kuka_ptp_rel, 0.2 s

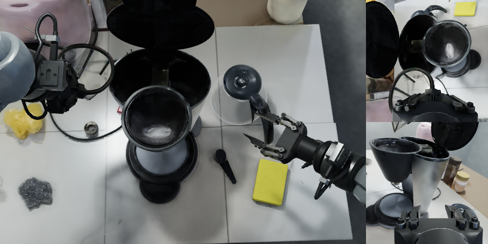R joints 63 4 -116 119 61 -4 -17, 483 -162 224, 56 68 -47, 82 -53 20, 53. L joints 89 50 -65 -99 -57 21 55, 503 181 380, 28 -27 -92, -95 7 -31, 3. Camera 121 4 1244, 35 -1 -94, -3 -100 0

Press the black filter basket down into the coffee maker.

R: PTP_REL {A1 -1.97, A2 -0.95, A3 -1.51, A4 -0.01, A5 1.45, A6 2.60, A7 4.52}
R: GRIP(54.1)
L: PTP_REL {A1 -1.78, A2 -0.79, A3 -2.23, A4 -4.67, A5 -4.85, A6 7.24, A7 -5.68}
L: GRIP(0.0)
